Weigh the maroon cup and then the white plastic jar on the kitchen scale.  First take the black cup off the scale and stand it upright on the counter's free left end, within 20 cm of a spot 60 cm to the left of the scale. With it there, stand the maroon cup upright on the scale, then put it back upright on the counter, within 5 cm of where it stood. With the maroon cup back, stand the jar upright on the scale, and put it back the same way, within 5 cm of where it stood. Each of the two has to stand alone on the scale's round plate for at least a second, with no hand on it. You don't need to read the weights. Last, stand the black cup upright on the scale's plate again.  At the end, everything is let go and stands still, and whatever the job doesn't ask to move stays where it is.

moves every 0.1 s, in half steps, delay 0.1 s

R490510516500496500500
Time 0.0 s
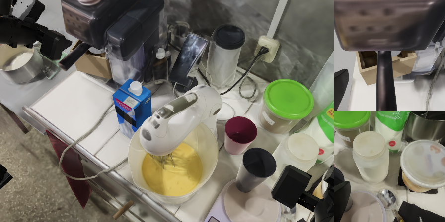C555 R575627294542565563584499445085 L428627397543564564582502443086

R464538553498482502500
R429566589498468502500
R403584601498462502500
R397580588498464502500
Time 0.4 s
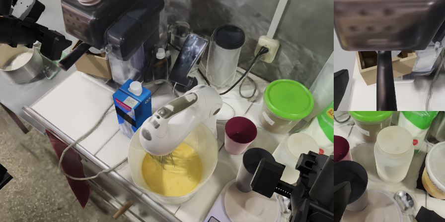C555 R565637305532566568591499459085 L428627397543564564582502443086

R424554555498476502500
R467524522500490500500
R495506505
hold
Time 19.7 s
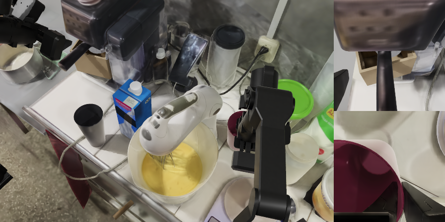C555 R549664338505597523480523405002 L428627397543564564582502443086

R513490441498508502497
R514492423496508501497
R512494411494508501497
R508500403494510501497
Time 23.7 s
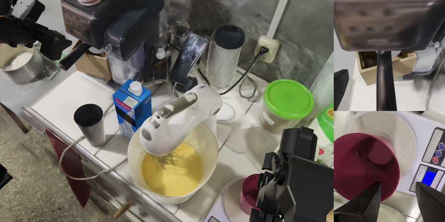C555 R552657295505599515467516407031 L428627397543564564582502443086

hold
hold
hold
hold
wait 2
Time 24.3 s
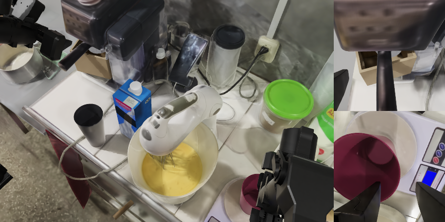C555 R552657295505599515467516407031 L428627397543564564582502443086

hold
hold
hold
hold
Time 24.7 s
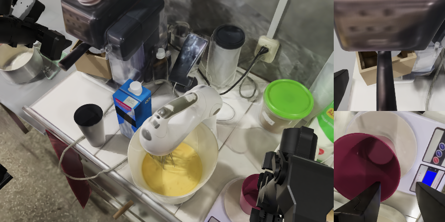C555 R552657295505599515467516407031 L428627397543564564582502443086

hold
hold
hold
R502512500
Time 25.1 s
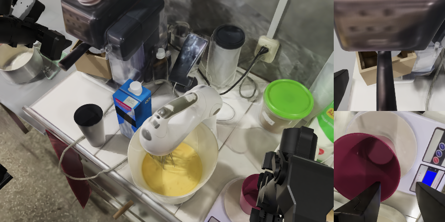C555 R552657295505599515467516407031 L428627397543564564582502443086

R502524500
R502532500
R502526502
R502524502500502500491
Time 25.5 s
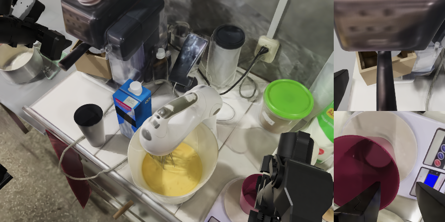C555 R552661295505599515467516407031 L428627397543564564582502443086

R500522502500500500491
R500522502
R500520502
R501516504
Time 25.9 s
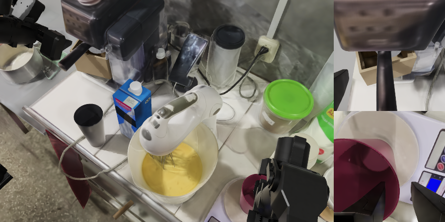C555 R552666295505599515466516407023 L428627397543564564582502443086

R500516502
R502514502
R502510500
R500504500500500500477
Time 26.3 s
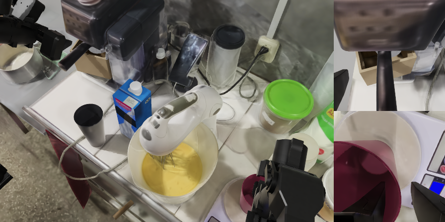C555 R552668296505599515466516407023 L428627397543564564582502443086

R498502500500500500477
R500502500500500500491
hold
hold
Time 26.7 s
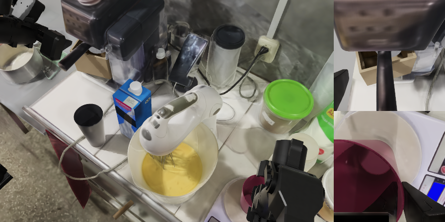C555 R552669296506599515466516407003 L428627397543564564582502443086

hold
R497488496
R497476494
R497470492
R497472492
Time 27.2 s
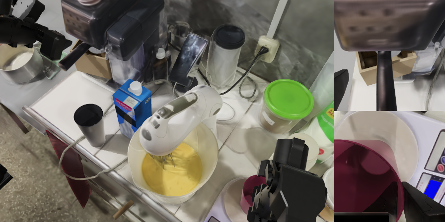C555 R552666295505599515466516407003 L428627397543564564582502443086

R499484496
R500494500
hold
hold
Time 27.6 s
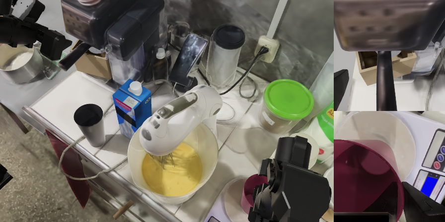C555 R552663294505599515466516407003 L428627397543564564582502443086

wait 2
R501498506
R504494526502498500497
R506490552502496500497
R508488576504494499497
R507488594506492499497
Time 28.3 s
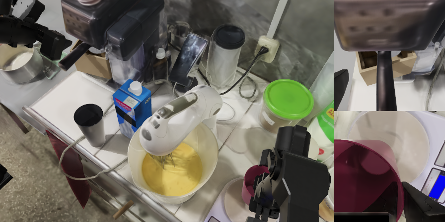C555 R553662302506599516468517407003 L428627397543564564582502443086

R505494605506490499497
R502500611506490499497
R498508610506490499497
R492516603504492497497
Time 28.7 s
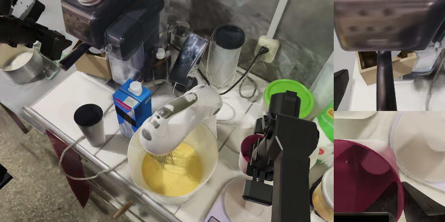C555 R554662322505598520474521406003 L428627397543564564582502443086

R490520589504492497497
R488522573504492499497
R491518554504494499497
R495512531
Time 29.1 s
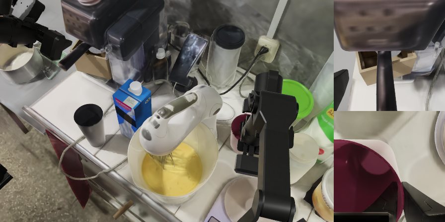C555 R552667339505597523480523405003 L428627397543564564582502443086

R498504512
hold
hold
hold
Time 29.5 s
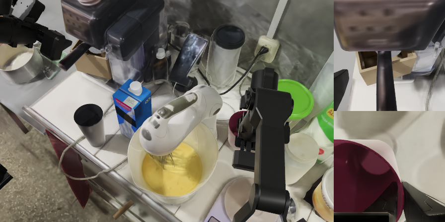C555 R551668342505597523480524405003 L428627397543564564582502443086

hold
R496510501498500500497
R496522499496500503497
R496530499494500501497
R494532499494500501497
R496524499494500501497
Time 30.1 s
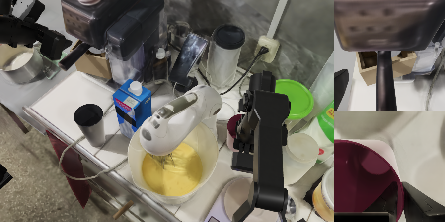C555 R550672341504598520480521404003 L428627397543564564582502443086

R498516498
R498510500
R500506500500500500534
R500502500500500500534
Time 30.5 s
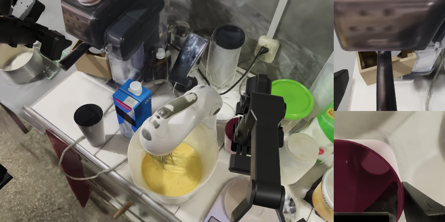C555 R550675341504598519481519404006 L428627397543564564582502443086

R500502500500500500528
R500502500500500500506
hold
hold
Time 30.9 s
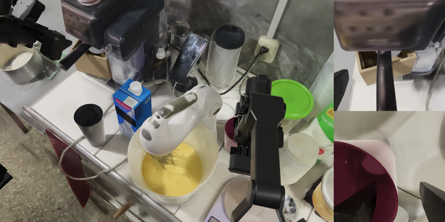C555 R550676341504598519481519404037 L428627397543564564582502443086

hold
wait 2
R500488498502500500500
R499476496504500499500
R500468498506500499500
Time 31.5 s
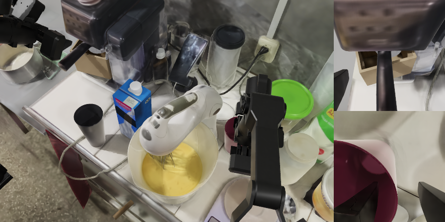C555 R550674341504598520481520404035 L428627397543564564582502443086

R500470498
R500470498504500499500
R499470496506500499500
R499472496
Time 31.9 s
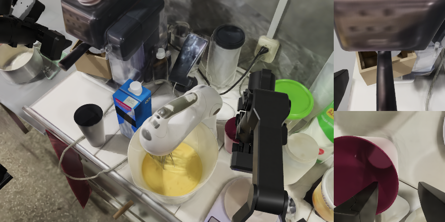C555 R550668341504597523481523405035 L428627397543564564582502443086

R502470498506500499500
R499470504508500499526
R499472508510500498526
R498472511512500498514
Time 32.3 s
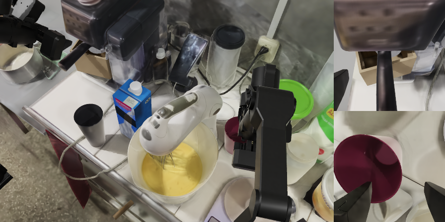C555 R550662341505596527481527406056 L428627397543564564582502443086

R500470510512500496500
R500470510512500496500
R499480508508500499500
R499480508508500499525
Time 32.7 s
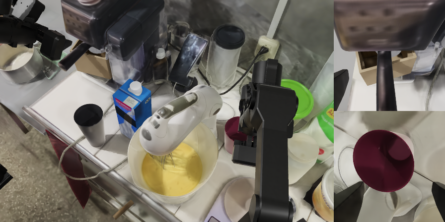C555 R549657343507594534482535408061 L428627397543564564582502443086

R498476511510500498525
R498470511512500498514
R498468511512500498500
R500472510510500498500
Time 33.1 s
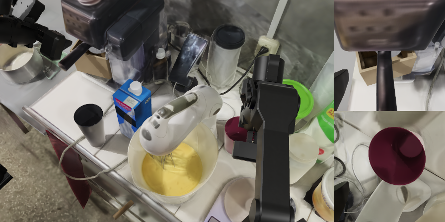C555 R549652345508591541482541411087 L428627397543564564582502443086

R499478508508500499500
R499490504
hold
hold
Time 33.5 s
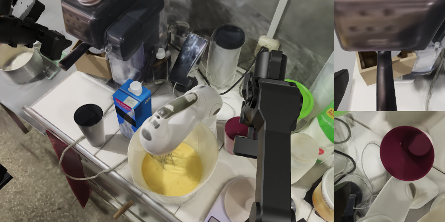C555 R549648346509589544482545413086 L428627397543564564582502443086

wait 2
R502500500
R506498501501496496500
R514500500503490491500
R520500499504484487500
R526502498503480483500
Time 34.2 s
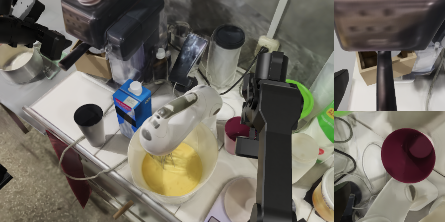C555 R550648346510588546487547413086 L428627397543564564582502443086

R530500495503476481500
R536500494502472477500
R539500492504470473500
R541502489503468471500
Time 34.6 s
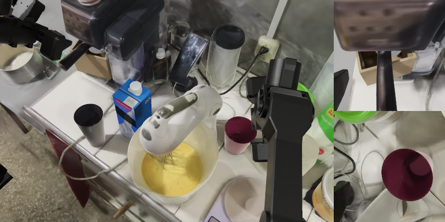C555 R557648345513586550510549413086 L428627397543564564582502443086

R544504485503466469500
R544502483503466467500
R543502481502466463500
R545502478502466461500
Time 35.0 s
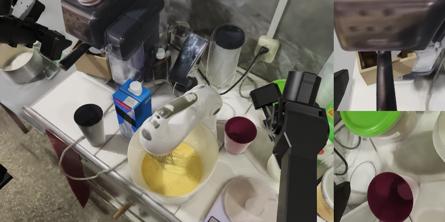C555 R565649342518581556540546421086 L428627397543564564582502443086

R543504477500468462500
R542504475498470462500
R538504473496470462500
R534506472496472462500
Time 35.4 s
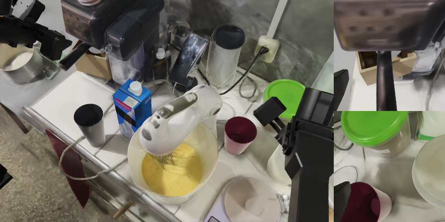C555 R573649337525575561567532433086 L428627397543564564582502443086

R532506472496476464500
R528506473497478468500
R526504475495480470500
R521504478496484474500
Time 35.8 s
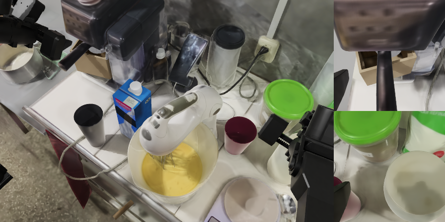C555 R579650332531570564583513446086 L428627397543564564582502443086

R516504483497488480500
R512502486497492484500
R509502490496494490500
R504500497
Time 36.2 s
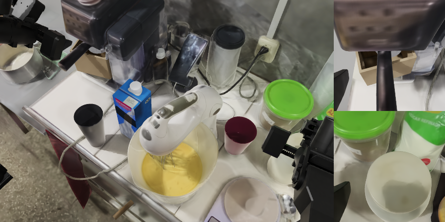C555 R582650329534567566588501453086 L428627397543564564582502443086

hold
hold
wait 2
R505510505
R508520511
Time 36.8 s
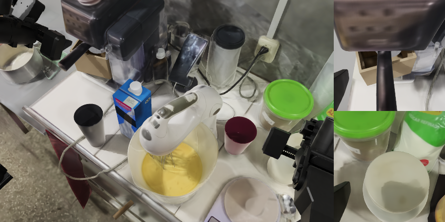C555 R582651328534567566589500454086 L428627397543564564582502443086

R510526513
R508524511
R508524513
R509526515
